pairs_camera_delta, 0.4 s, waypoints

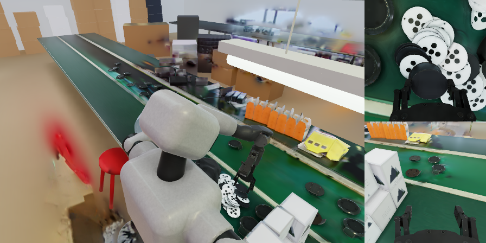R 436 446 502, 54 -17 83, 83 30 -47, 72. L 292 322 1032, -28 92 27, -78 -38 49, 61. Camera 868, 0 -85 -52

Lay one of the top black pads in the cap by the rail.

L: position x=+30 y=+21 z=-34 rotation rx=+4.7 ry=+8.3 rz=-4.6 grip=-6
